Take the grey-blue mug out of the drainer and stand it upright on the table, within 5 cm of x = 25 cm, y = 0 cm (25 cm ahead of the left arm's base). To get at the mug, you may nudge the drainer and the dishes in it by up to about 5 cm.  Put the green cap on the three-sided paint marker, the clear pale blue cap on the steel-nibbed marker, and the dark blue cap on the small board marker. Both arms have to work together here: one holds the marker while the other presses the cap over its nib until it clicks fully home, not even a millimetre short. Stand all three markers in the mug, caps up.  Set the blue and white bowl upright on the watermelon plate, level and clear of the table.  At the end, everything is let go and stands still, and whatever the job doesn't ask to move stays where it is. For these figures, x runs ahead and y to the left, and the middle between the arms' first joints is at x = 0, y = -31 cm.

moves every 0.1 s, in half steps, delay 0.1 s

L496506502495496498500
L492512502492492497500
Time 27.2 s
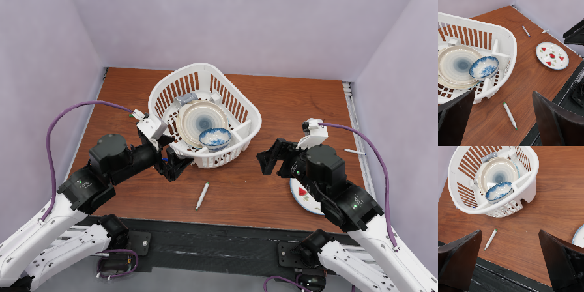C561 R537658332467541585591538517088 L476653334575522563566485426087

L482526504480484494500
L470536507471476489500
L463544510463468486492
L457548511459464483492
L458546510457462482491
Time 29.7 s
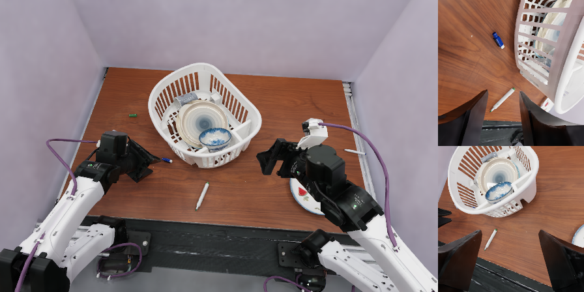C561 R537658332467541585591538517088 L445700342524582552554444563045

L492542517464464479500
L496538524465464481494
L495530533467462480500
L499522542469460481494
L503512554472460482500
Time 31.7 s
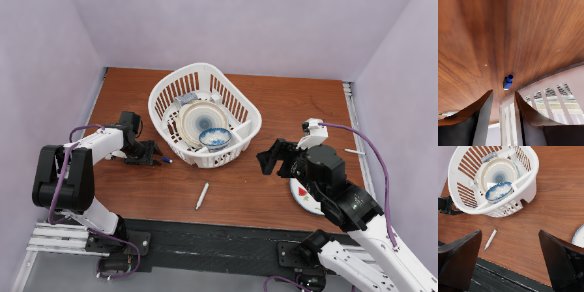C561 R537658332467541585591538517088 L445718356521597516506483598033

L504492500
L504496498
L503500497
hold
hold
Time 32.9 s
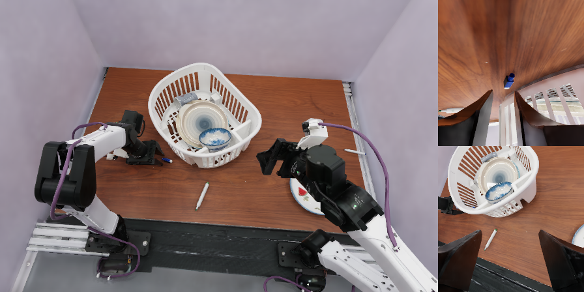C561 R537658332467541585591538517088 L448721356521597511506487599033

L508536523506498499500
L504538518508498498500
L501530511506498499500
L499522503
L498514495
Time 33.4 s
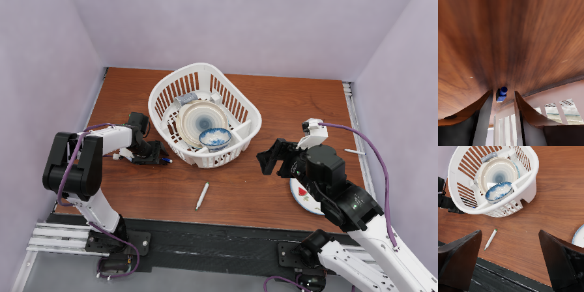C561 R537658332467541585591538517088 L449725360522596515505484599033

L498514490
L496514486
L496514486496498502494
L495516485497500503494
L493516485497500503493
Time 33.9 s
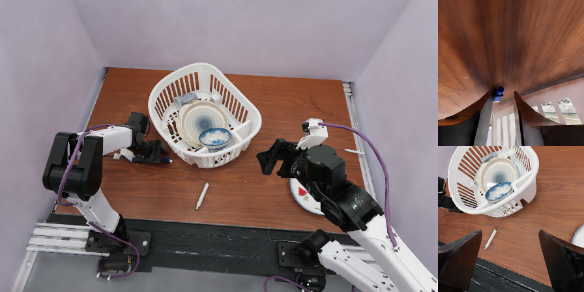C561 R537658332467541585591538517088 L450725360523596515505483598027

L494514487
L492514488497500503474
L492514488498500505476
L492510493498498505487
L490510493499498507490
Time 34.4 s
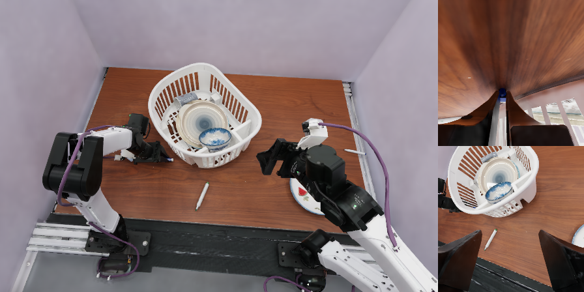C561 R537658332467541585591538517088 L450726359525596515505484599011

L491506495499498507490
L490502493499500507490
L487486477499504507490
L484470459497506508490
L486470436493522510490
L491472423493538508490
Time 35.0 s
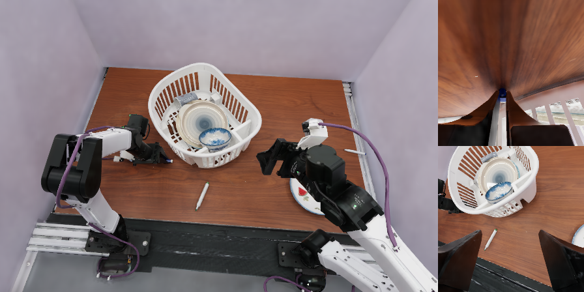C561 R537658332467541585591538517088 L449723355523596512508485599011

L495482417490550507490
L497494407486558508490
L500494403485560507490
L501490405487562506490
L498494409489560505490
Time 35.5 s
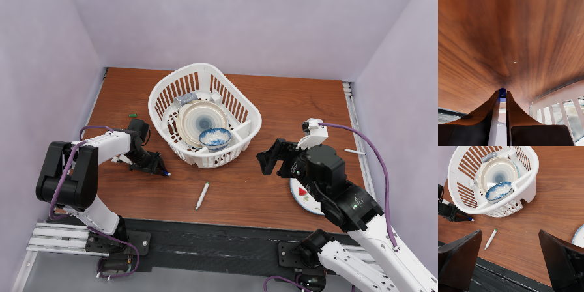C561 R537658332467541585591538517088 L450723340521598497539494592011

L496498414489558505490
L493510437493542503490
L493520461496526502490
L492516482498514501490
L495508494500510500490
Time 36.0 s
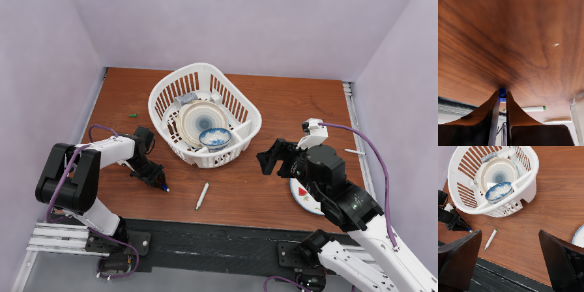C561 R537658332467541585591538517088 L450726330520597489555498583011

L496504500503508501514
L496502500501506502510
L496502500501504502519
L495500498501504502509
L494486496499504503507
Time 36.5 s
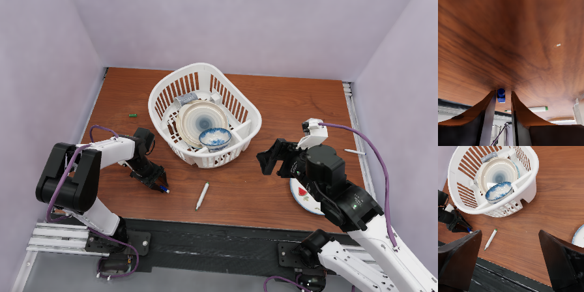C561 R537658332467541585591538517088 L451726332521597491556496583029

L491472495
L490450493498504505500
L493426499
L497430508
L498448505
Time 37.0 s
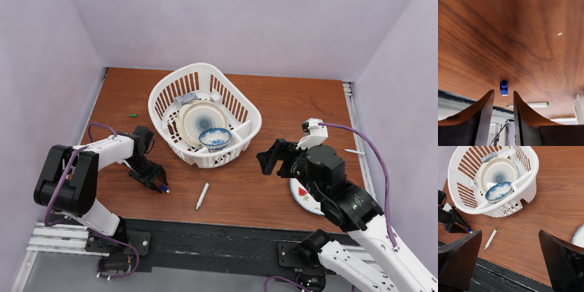C561 R537658332467541585591538517088 L450720331520597489557497582030

L497472497
L496482495
L497484499
L497484503
L498484505
